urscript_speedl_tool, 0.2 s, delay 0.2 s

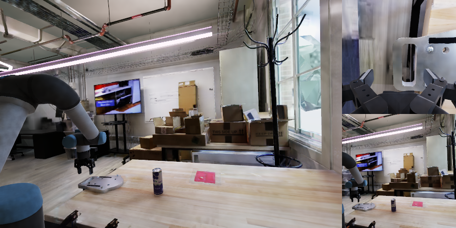R -607 402 959, 0 100 0, 97 0 -23, 85. Camera 473, 0 4 100, 100 6 0

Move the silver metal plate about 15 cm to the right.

speedl(in_tool([-0.002, 0.000, 0.001, 0.00, 0.00, 0.00]), a=5)
rq_move(0)
